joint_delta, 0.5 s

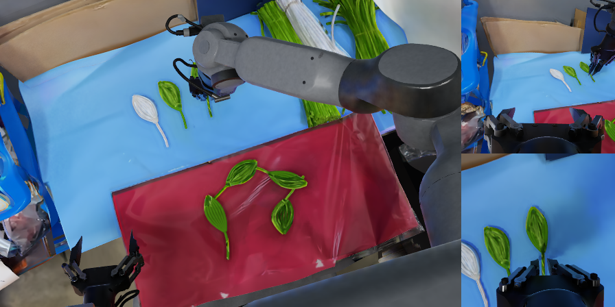R joints -3 75 -67 51 134 -31 42, 537 -54 13, 9 10 -99, -10 -99 -11, 14. L joints 114 -72 -26 -123 -13 14 -3, 286 194 162, 79 -15 -59, -15 -99 4, 88. Camera 123 14 1188, 23 -7 -97, -28 -96 0

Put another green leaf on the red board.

R502506494488501499494501
